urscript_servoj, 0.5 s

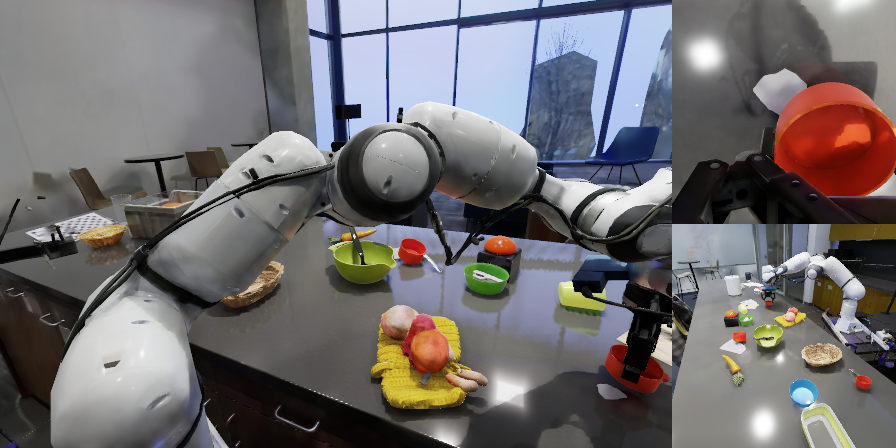R joints -15 51 -26 -69 23 115 48, 642 -398 51, 0 1 -100, 100 -1 0, 73. Camera -37 -377 504, 65 69 -33, 71 -70 -6
servoj([-0.2649, 0.8957, -0.4497, -1.1991, 0.3974, 2.0055, 0.8446])
rq_move(44)

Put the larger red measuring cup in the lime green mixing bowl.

servoj([-0.1930, 0.6941, -0.4585, -1.3085, 0.2972, 1.9486, 0.6938])
rq_move(159)
